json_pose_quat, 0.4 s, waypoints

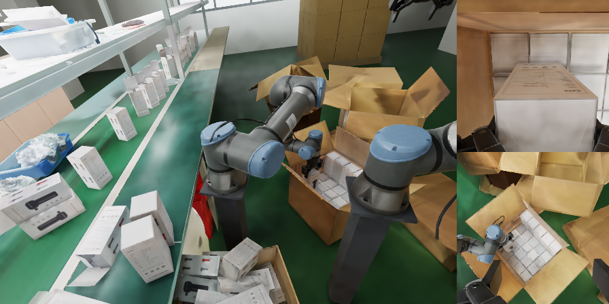R 367 -312 1174, 50 1 -87, -1 -100 -2, 87. L 551 -96 307, -1 0 -100, 66 -75 0, 74. Camera -565 2 1326, 75 30 -59, 27 -95 -13
{"right": {"position": [0.367, -0.312, 1.174], "rotation": [0.007, -0.966, 0.006, -0.258], "gripper": 0.087}, "left": {"position": [0.551, -0.096, 0.307], "rotation": [0.000, -0.936, -0.352, 0.006], "gripper": 0.074}}

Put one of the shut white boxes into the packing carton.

{"left": {"position": [0.551, -0.096, 0.303], "gripper": 0.081}}
